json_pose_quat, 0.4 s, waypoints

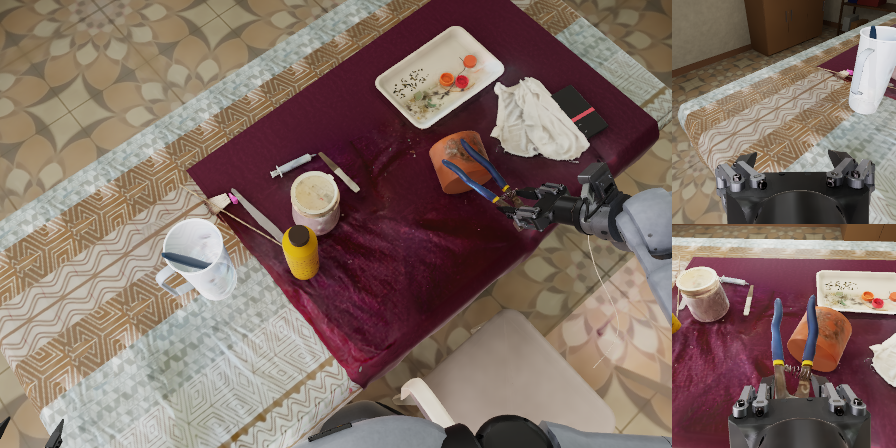R 397 -457 186, 58 28 -76, 43 -90 0, 46. L 290 459 181, 75 -29 -59, -36 -93 0, 90. Camera 99 -5 1158, 35 -12 -93, -32 -95 0
{"right": {"position": [0.397, -0.457, 0.186], "rotation": [0.077, -0.916, -0.206, -0.336], "gripper": 0.046}, "left": {"position": [0.290, 0.459, 0.181], "rotation": [0.084, 0.878, -0.165, 0.442], "gripper": 0.090}}

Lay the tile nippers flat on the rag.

{"right": {"position": [0.398, -0.461, 0.187], "rotation": [0.076, -0.917, -0.205, -0.333], "gripper": 0.001}}
